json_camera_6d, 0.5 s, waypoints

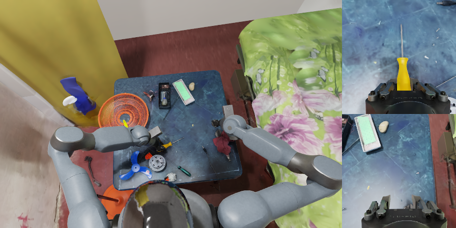R 264 42 1201, -4 -2 100, 99 -15 4, 45. L -42 204 1302, 39 33 86, 43 76 -49, 27. Camera 1287, -2 -40 -92
{"right": {"position": [0.264, 0.042, 1.201], "rotation": [-0.144, -0.989, -0.031, 0.989, -0.145, 0.040], "gripper": 0.045}, "left": {"position": [-0.042, 0.204, 1.302], "rotation": [0.815, -0.559, -0.151, 0.431, 0.760, -0.486], "gripper": 0.027}}

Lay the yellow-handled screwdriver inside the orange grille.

{"right": {"position": [0.263, 0.043, 1.201], "rotation": [-0.134, -0.991, -0.028, 0.990, -0.135, 0.036], "gripper": 0.046}, "left": {"position": [-0.043, 0.186, 1.256], "rotation": [0.816, -0.559, -0.148, 0.432, 0.758, -0.488], "gripper": 0.000}}
